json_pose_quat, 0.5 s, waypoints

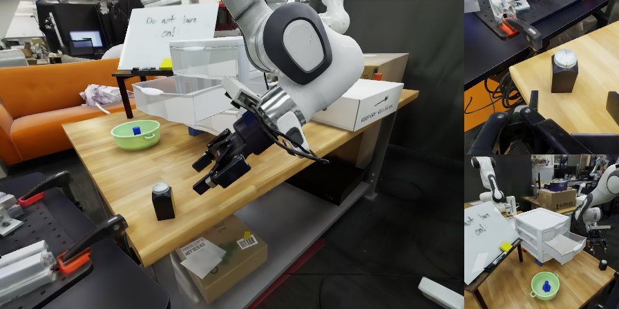R 336 -189 76, -60 55 -57, 68 74 0, 71. Camera 89 -474 315, 69 55 -46, 60 -80 -5
{"arm": {"position": [0.336, -0.189, 0.076], "rotation": [0.431, -0.321, -0.827, -0.167], "gripper": 0.071}}

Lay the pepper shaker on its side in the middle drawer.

{"arm": {"position": [0.311, -0.165, 0.055], "rotation": [0.429, -0.324, -0.826, -0.172]}}
